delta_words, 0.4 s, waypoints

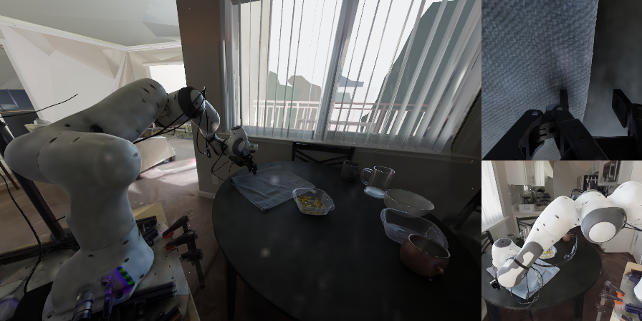R 85 513 976, 32 93 19, -52 1 85, 50. Camera 530, 0 40 92, 100 -1 0

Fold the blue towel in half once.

R left 2 down 2 near 1 tipaway 0 close 1
